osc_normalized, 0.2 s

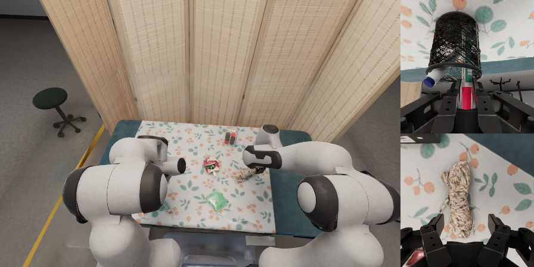R 517 -202 117, 0 -1 -100, -90 -44 0, 64. L 445 419 122, 23 76 -60, -96 29 -1, 15. Camera -64 79 1068, 64 3 -77, 8 -100 3

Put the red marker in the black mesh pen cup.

[0.000, 0.000, 0.000, 0.000, 0.000, 0.000, -0.50, 0.000, 0.000, 0.000, 0.005, 0.002, 0.001, 0.14]
